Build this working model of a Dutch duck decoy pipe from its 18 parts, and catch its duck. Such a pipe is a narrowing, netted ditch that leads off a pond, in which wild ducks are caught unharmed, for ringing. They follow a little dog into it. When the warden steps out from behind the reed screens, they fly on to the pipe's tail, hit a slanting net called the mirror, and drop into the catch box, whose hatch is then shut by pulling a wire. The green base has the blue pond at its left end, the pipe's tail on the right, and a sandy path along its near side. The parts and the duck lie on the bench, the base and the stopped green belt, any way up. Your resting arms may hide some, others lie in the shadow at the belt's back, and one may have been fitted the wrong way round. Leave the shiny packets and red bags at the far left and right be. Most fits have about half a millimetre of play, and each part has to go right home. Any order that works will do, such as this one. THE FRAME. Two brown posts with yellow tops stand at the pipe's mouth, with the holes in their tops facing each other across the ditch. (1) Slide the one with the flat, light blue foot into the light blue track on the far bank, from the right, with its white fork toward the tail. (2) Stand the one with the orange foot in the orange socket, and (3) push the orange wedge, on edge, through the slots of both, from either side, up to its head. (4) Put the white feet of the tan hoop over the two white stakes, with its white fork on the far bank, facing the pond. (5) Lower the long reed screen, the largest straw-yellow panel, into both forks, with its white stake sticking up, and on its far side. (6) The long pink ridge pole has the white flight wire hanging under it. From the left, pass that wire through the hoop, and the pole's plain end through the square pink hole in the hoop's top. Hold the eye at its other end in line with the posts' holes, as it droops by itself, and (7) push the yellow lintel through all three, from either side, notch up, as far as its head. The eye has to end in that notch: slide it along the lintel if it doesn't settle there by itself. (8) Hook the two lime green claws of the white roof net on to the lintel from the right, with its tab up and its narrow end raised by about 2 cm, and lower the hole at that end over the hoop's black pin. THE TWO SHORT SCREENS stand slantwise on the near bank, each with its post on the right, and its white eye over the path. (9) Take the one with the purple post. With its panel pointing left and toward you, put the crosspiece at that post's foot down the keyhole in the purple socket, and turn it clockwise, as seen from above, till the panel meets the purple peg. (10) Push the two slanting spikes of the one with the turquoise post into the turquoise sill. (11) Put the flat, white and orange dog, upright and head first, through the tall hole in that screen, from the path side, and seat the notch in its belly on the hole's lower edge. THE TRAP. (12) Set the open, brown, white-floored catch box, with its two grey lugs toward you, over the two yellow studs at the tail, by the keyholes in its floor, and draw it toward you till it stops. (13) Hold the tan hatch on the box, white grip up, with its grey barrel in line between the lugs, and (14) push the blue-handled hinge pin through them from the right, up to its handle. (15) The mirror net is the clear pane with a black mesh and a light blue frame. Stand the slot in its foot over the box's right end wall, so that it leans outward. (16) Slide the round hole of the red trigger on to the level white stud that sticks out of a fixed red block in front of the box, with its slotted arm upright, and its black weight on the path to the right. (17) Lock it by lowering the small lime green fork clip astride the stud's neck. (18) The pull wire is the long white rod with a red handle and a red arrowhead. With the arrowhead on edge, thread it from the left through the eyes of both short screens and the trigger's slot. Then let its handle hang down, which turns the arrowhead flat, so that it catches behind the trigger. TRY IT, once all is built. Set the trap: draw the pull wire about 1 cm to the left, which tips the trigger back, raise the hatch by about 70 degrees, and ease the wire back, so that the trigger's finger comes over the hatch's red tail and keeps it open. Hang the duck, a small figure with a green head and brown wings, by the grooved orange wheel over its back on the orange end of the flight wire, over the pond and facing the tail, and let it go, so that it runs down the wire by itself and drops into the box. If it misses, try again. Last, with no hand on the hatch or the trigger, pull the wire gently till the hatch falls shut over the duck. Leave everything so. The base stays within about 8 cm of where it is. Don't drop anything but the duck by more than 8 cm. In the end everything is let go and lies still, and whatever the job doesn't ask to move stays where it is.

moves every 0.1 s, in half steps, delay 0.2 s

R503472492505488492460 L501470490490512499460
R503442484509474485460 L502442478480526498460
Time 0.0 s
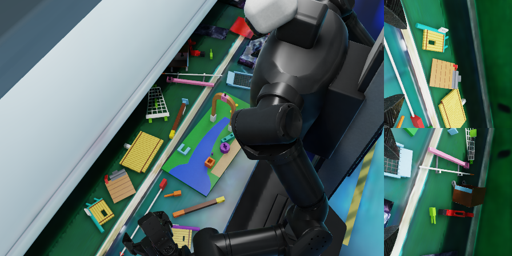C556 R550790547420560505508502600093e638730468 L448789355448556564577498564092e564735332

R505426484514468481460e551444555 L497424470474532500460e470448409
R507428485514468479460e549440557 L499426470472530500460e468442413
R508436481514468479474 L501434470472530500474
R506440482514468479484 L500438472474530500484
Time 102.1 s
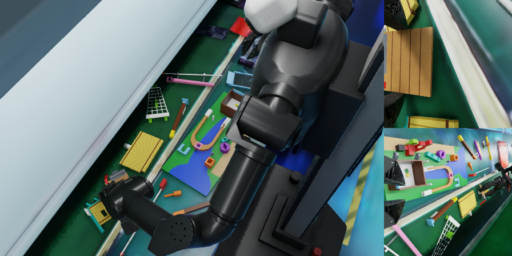C556 R542767512442558443430501571021e622661536 L424817401487580559411517458085e495722324

R485448467507486491500
R479432462509482491500
R478436456507482487500
R476440454507482487500
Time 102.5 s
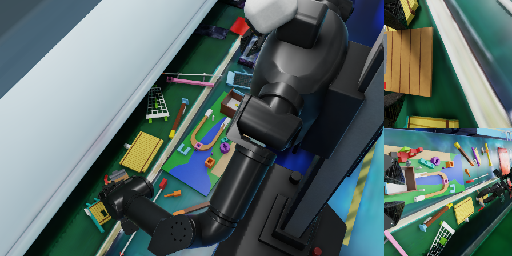C556 R540758506449563441426503567024e622651533 L424817401487580559411517458085e495722324

R476438452509482487500
R485460471507488493500e485462489
R481464466505490494500e483468490
R482464456505492486500
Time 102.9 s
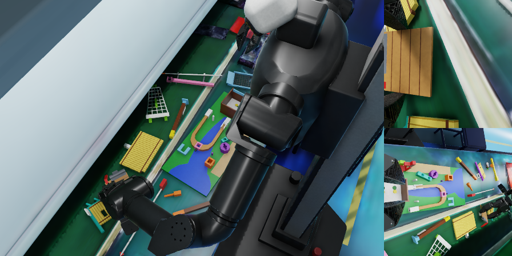C556 R536747498463570439419508559024e620641529 L424817401487580559411517458085e495722324

R475452442507488487500
R483468460505490492500
R482478458503494494500
R476482448501500490500
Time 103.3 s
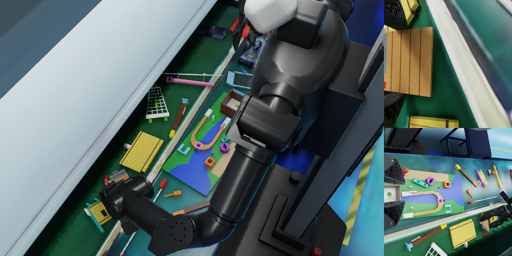C556 R532739490472575440417513555024e616635527 L424817401487580559411517458085e495722324

R470474433501498490500
R482484456503498494500
R480496454500504498500
R473508443496514496500
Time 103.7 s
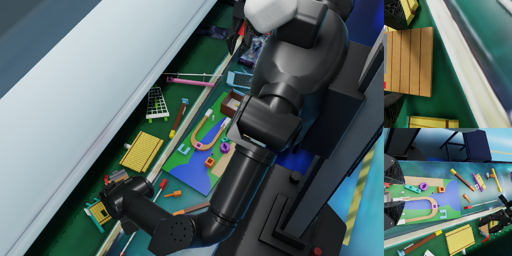C556 R528735481477577441418518555024e611634529 L424817401487580559411517458085e495722324

R472508429492516495500
R486506457496508496500
R490518459494512499500 L507476507502498500490
R478532452490526501500e477546532 L515454511
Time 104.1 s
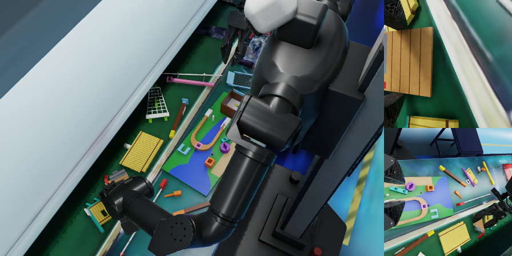C556 R522736470473576441424521562024e604635532 L424817401487580559411517458085e495722324

R490526453488520499500e483544531 L511456511504500500490
R495522463490516501500 L524468522508498499490
R490526471490518503500 L545474532510494497490
R497532466488520501500 L559472541512496497490
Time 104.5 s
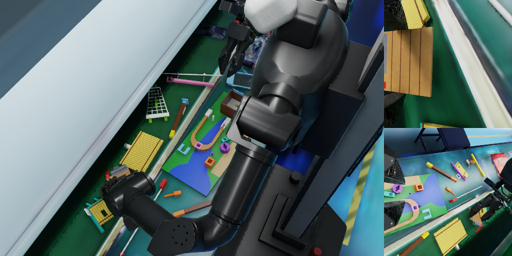C556 R518741463464573441433524571024e600641536 L427811403487578561412518457085e496719320

R502522478492512499500 L534482525508498499490
R504520480492512501500 L534480525510498499490
R495526484492520505500 L541472534512494499490
R502534476488522501500 L558470543514494497490
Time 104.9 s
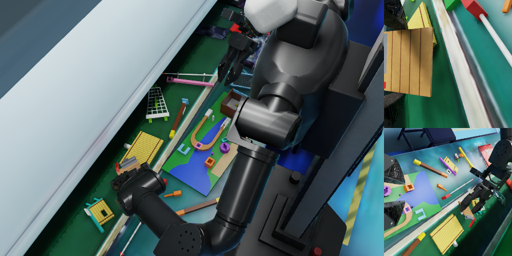C556 R516745458456568442442527576024e599650540 L436807409486574566413523456085e500718317

R506522480490512499500 L536482527508498499490
R505520484490512501500e520554506 L534482525508498499490
R499524486490518505500 L541474534512494497490
R504532482488522503500 L558470545514494495490
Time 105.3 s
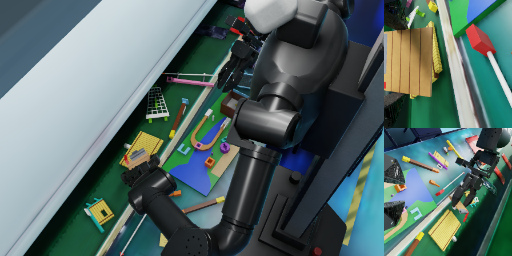C556 R515750455447564444451531581024e601661543 L444802415485570570415527455085e505718314

R505520486492514501500 L538482527508498499490
R505520490492514501500 L536480529510498499490
R501526492490518505500 L541474536512494499490
R507536491486522505500 L558470545514494495490
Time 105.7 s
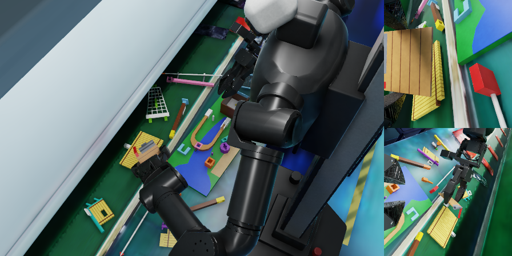C556 R515754453439558447460535585024e607674543 L453798422484565575417532454085e509719312

R513528491492512499500 L538480527510498497490
R519532490492510497500 L536480527510498499490
R505526494490518505500 L543474534512494499490
R515542489488518503500 L560468545514494495490
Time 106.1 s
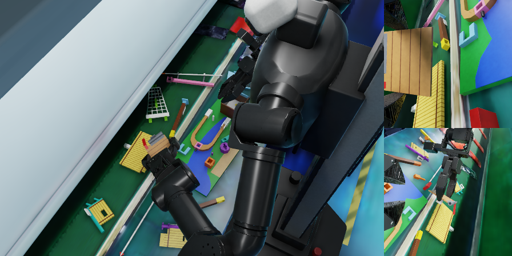C556 R515759452430552451469539586024e604680543 L461794428483559579419537454085e514720311

R517530487492510499500 L538482527508498497490
R517528491492510499500 L538480529510498497490
R508524497490518505500 L545474536512494497490
R514538495488520505500 L562470546514494495490
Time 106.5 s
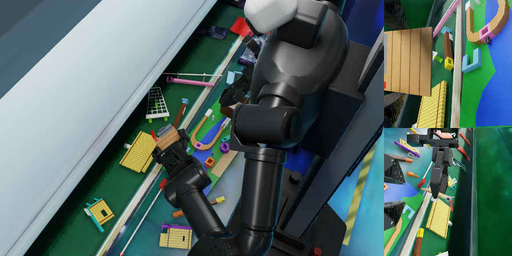C556 R516764451423547456477544587024e595688544 L469790434481554582421541454085e519722311

R515526491492510501500 L540482528508496497490
R515526493492510501500 L538482527510496497490
R508522499490516505500 L545474536512496499490
R516534495490518503500 L559472541514496495490
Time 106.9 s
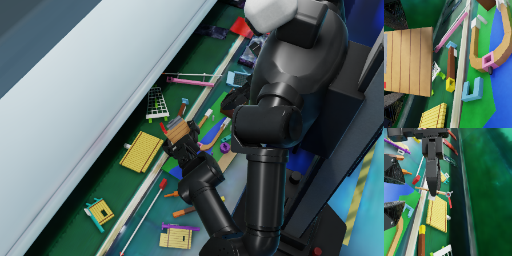C556 R517768451417541462486550586024e591699542 L478785441479548585424546455085e525725312

R512524495492512503500 L538480527510496497490
R507512495 L530486523506496499490
L528484523506498499490
L530482523508498497490
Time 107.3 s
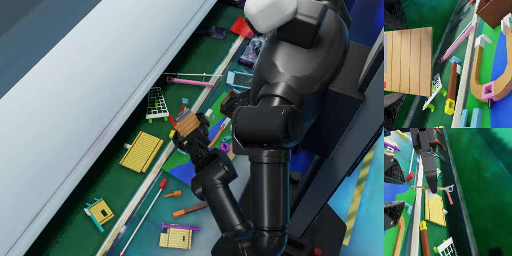C556 R519773451412537468493555583024e590708538 L486782447477542587426550456085e531727313

L523486518506498499490
L519488514506498499490
L515490511
L513492509
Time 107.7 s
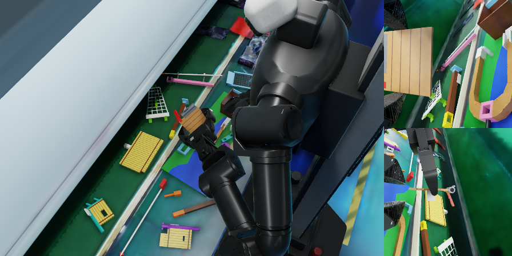C556 R519773451412536468493555583024e590709538 L490779450476539589427553457085e535729315

L509492509504498498490
L509492509
L509494509
L509494507
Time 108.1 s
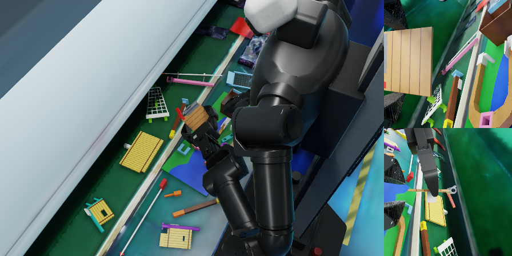C556 R519773451412536468493555583024e589709538 L493778452475537589427554457085e537729315

L507494507
L504496504
hold
hold
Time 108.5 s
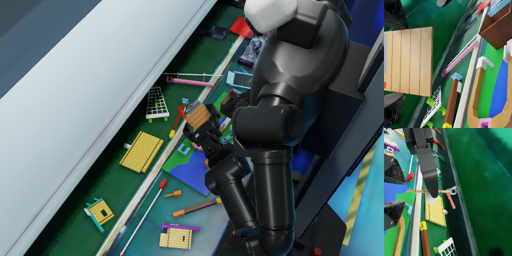C556 R519773451412536468492555583024e589709537 L494777453475537589428554457085e537730316

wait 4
R481506490502498498500
R463510485
R465504487500500498500
R473508492
R475510492
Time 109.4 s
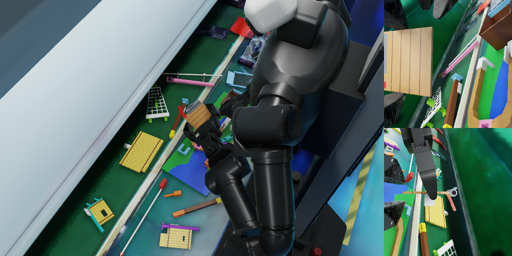C556 R515774449413537468492554584024e586710537 L494777453475537590428554457085e538730316

R477510492
R486508497
R490508497
R490508497
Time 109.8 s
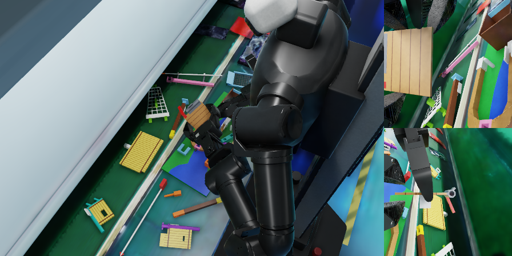C556 R510775447413538468493554584024e581712536 L494777453475537590428554457085e538730316

R488506497
R490506497
R490506497
R490508499
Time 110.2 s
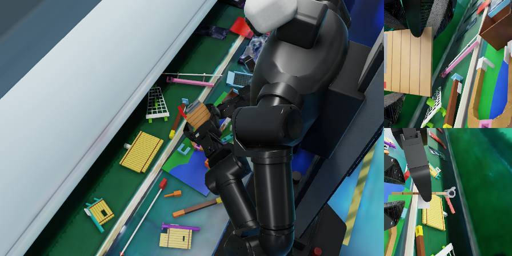C556 R508776447413538468493554584024e580713535 L494777453475537590428554457085e538730316

R490508499
R494504497
hold
R500502500500500500483
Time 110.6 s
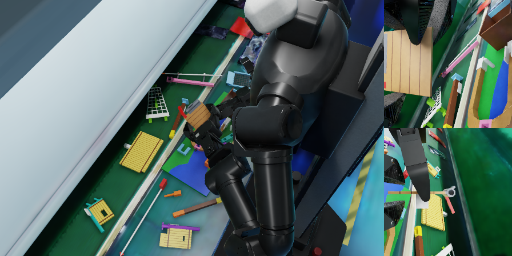C556 R506777446413538468493554584024e578714534 L494777453475537590428554457085e538730316

R502502502500500500483
R502502500500500500488
hold
hold
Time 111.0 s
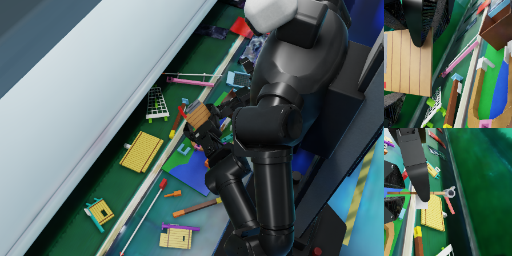C556 R506777446413538468493554584008e578714534 L494777453475537590428554457085e538730316

hold
hold
R500500500500500500495
R500500500500500500495
hold
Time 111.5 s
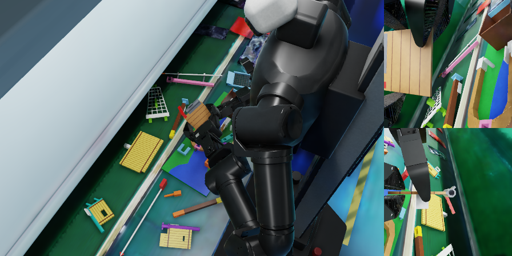C556 R506777446413538468493554584005e578714534 L494777453475537590428554457085e538730316

hold
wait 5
L500500500502500500514
L500500500500500500507
L500502500500500500505
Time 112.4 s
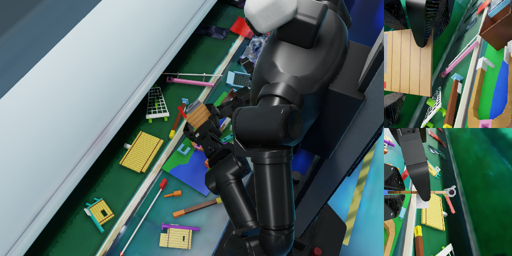C556 R506777446413538468493554584004e578714534 L494777453475537590428554458086e538730316

hold
hold
hold
L503494486
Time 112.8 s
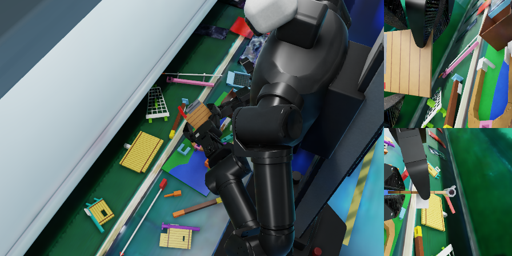C556 R506777446413538468493554584004e578714534 L494777453475536590428555458091e538729316

L506490474
L509490471
L506494482
L503494486
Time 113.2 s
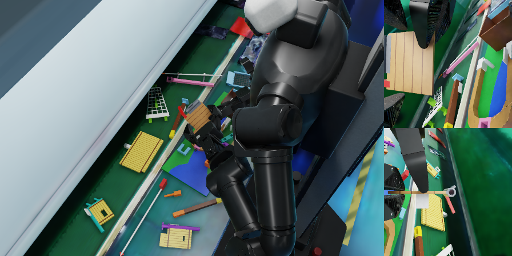C556 R506777446413538468493554584004e578714534 L495776450475536590428555458091e538727313

L501492484
L503494484
L503494486
L503494488
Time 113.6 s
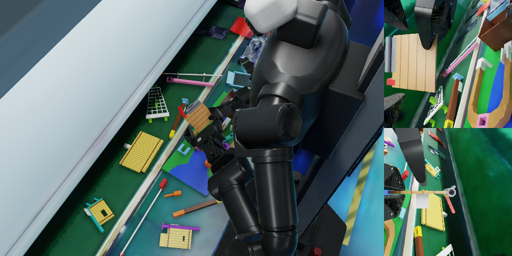C556 R506777446413538468493554584004e578714534 L496775447475536590428555458091e538724311

L503494490
L503496490
L503496490
L501498494
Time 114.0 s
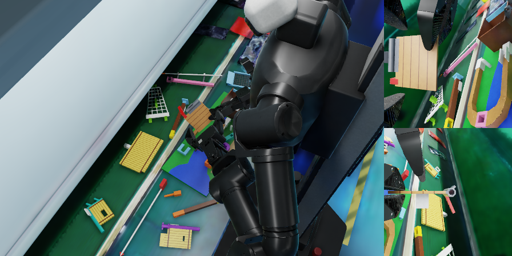C556 R506777446413538468493554584004e578714534 L497774445475537590428555458091e538722309

hold
hold
hold
R492490527 L489494487502510496460
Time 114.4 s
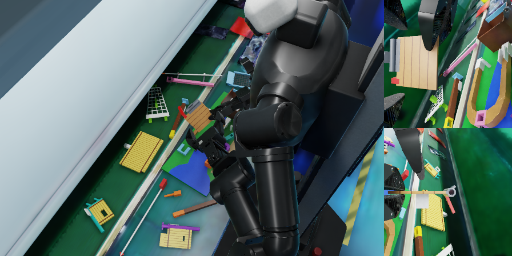C556 R506777446413538468493554584004e578714534 L497774444475537590428555458091e538720308

R485478555500498500498 L478492474507518495460
R480474572502498502498 L463496465506522499460
R486482547 L474502476502512498465
R492482547502496504498 L474500480502512500479
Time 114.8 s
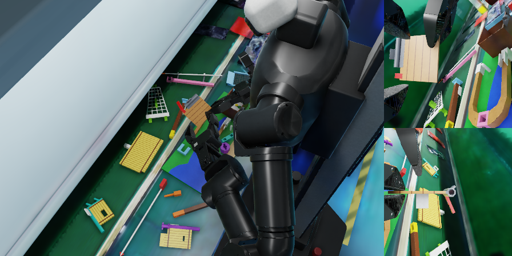C556 R504775452414537467492555583004e581708538 L495772442485533593426559467061e532717306

R499476556500492504498 L480496480506520497488
R495474578502494504498 L468498475506522497495
R496482550 L475500484502512498500
R502482550501498506498 L477500486502512500500
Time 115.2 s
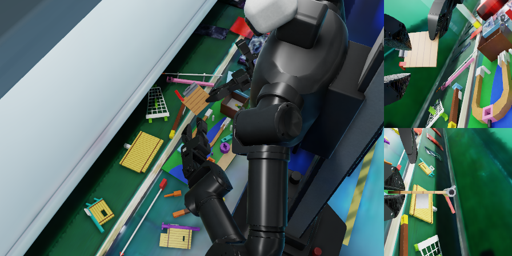C556 R504771463414535463486555583004e588697542 L492770438498529596425562479034e524714304

R513476555499492508498 L483494486506520497500
R513476575501492508498e597454492 L473494484506522497500
R505484553503498506498e567474492 L479498490502512500500
R511480553503498508498 L483498492504512500500
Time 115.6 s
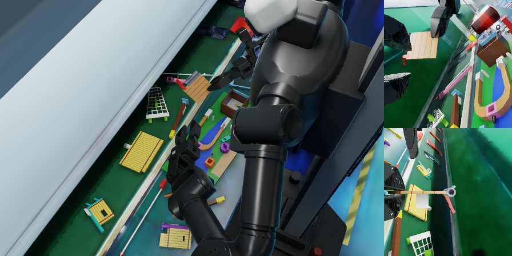C556 R506767472415532457479554581004e599689543 L488769435510525596424565492033e518712305

R528474551503490510498 L489492493506520497500
R532476571505492512498 L479492492506522499500
R516482548503496510498 L484494497504514500500
R525482540505494510498 L488492497504514500500
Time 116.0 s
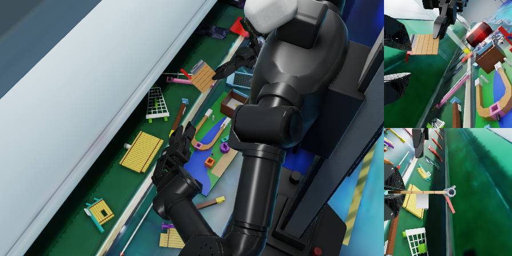C556 R510762482416527453471552581004e615684539 L486767433523520595425566504033e512713307

R543474536507488517498 L494484495506520499500
R550476553508490519498 L486482495508522501500
R557476539508486521498 L492472497510526501500
R564476528510482525498 L498462498510530501500
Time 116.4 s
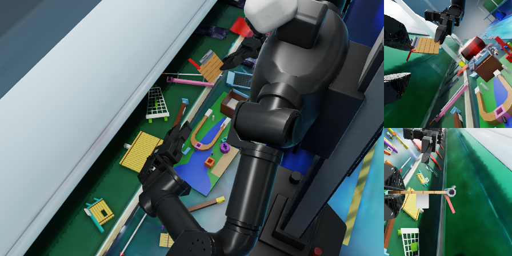C556 R518758489418521447461546580004e627683533 L484764432536516592427566517033e506715311

R545488516509488515498 L498472500506520503500
R536494503509490515498e509506493 L508464505505518507500
R539482493510486523498 L526446504507528509500
R531492495509488517498 L520452506505522508500
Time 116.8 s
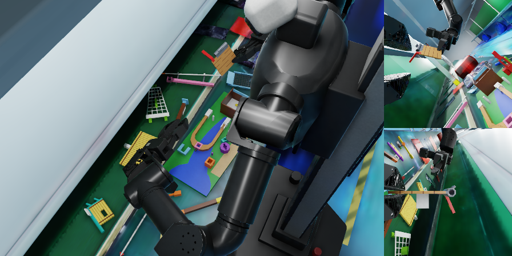C556 R528753493421512440446534577004e632683530 L484757431551511585430563534033e500717315

R521496490509490513498 L523460516503514508500
R518492483509488517498 L538458523501514508500
R520492480509488517498 L546448530501518512500
R511498489505492508498 L528466519501512508500
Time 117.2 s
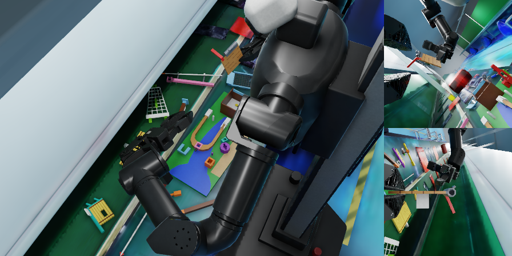C556 R534750491426506433436522574004e631685531 L490748433562512578432558545033e496716317

R506494478509490515498 L509486507
R505488464514484525498
R500490454516480527498
R488486455517484530498
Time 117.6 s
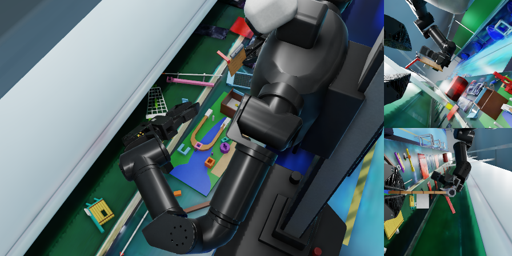C556 R536749486431502428428509569004e628688532 L494742436566514574433555550033e494715319

R474484456517484532498
R470486453517482532498e509574463
R460486452517484532498
R456488452517484532498
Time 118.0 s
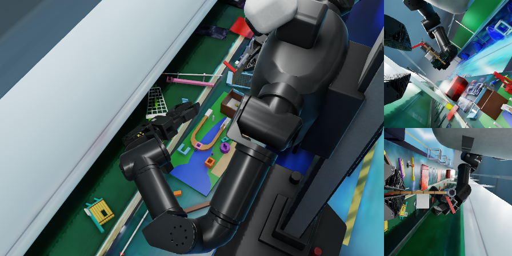C556 R535747476442499419419486558004e630699527 L494742436566514574433555550033e494715319

R452490452517482530498
R448494453517482530498
R442496455517482530498
R439500459517484530498
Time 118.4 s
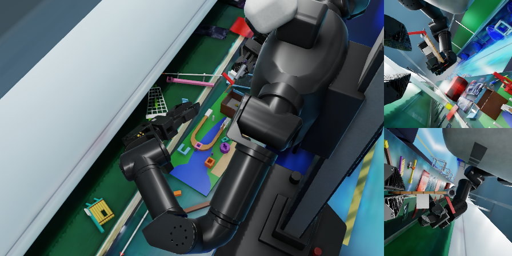C556 R527747465453499412418463543004e627714521 L494742436566514574433555550033e494715319

R437500462519484530498
R437504464519482530498
R460500480511490517498
R463502487509492515498
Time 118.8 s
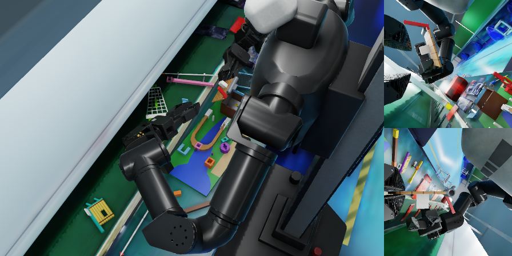C556 R516748456465504406423442526004e615727516 L494742436566514574433555550033e494715319

R461510485513490515498
R457504482513490517498
R475502490507494511498e463520485
R478504494505494508498e467516485
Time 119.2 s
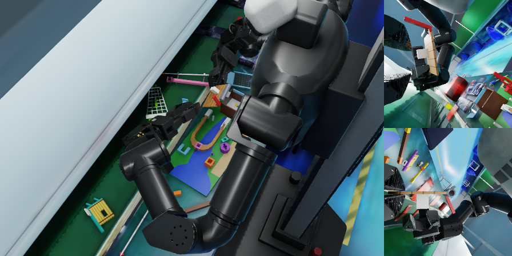C556 R508749453471508405429431515004e603734514 L494742436566514574433555550033e494715319

R478506496505494508498
R476504496505496508498
R482504494505496507498
R486502495504496504498
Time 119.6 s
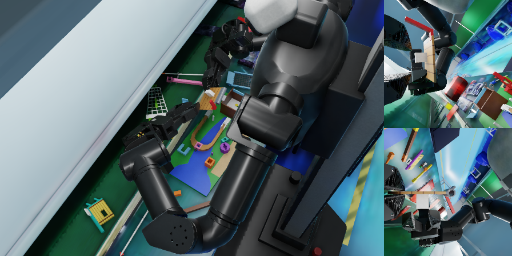C556 R504750451475511404433426509004e596737512 L494742436566514574433555550033e494715319

R488502497504496504498
R490504497504496504498
R490504497504498504498
R488504497504498504498
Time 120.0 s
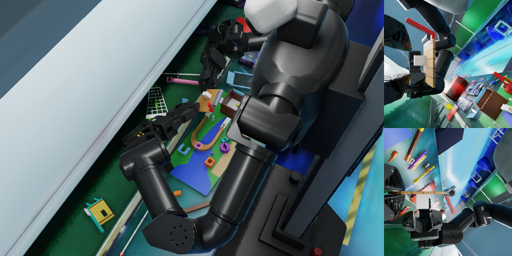C556 R501751450477513404436424505004e592738511 L494742436566514574433555550033e494715319

R492502497
hold
hold
hold
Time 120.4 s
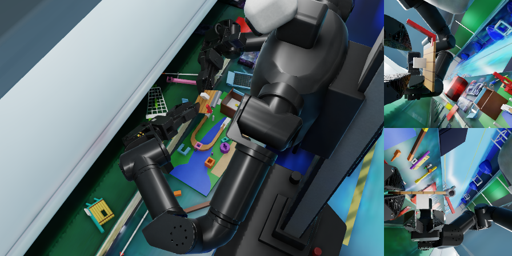C556 R499751450478515404437422503004e589738511 L494742436566514574433555550033e494716319

hold
L517506518
L529510531
L530506529
L524504524
L520502522
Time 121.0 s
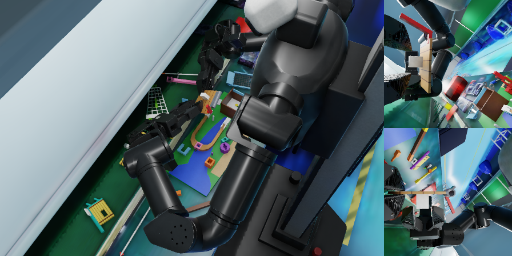C556 R499751450478515404437422503004e589739511 L497744440566514574433555550033e494718320

L519502518
L509500511
L509502509
L509502509
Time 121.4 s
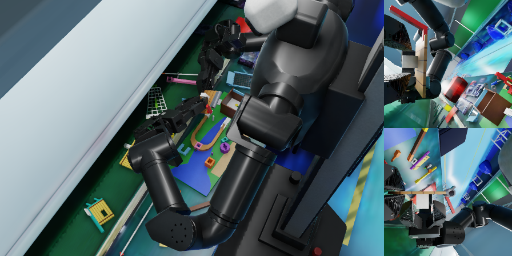C556 R499751450478515404437422503004e589739511 L501745444566514574433555550033e495720322

L511502509
L509500509
L507500509
L507502509
